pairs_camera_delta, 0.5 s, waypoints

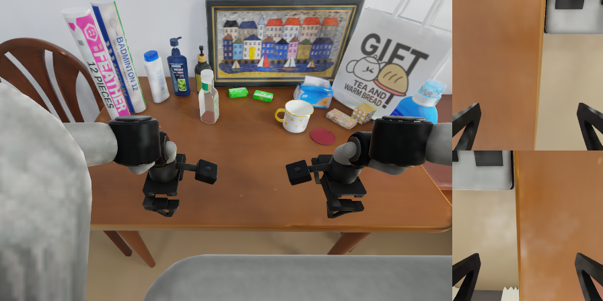R 232 108 520, -2 70 71, -1 -71 70, 89. L -129 106 523, -1 70 72, 0 72 -70, 89. Base. Camera 566, 0 -69 -72

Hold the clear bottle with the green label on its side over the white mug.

L: position x=+0 y=+0 z=+0 rotation rx=+0.0 ry=-0.1 rz=+0.0 | base forward=+25 left=+2 turn_left=+0.0
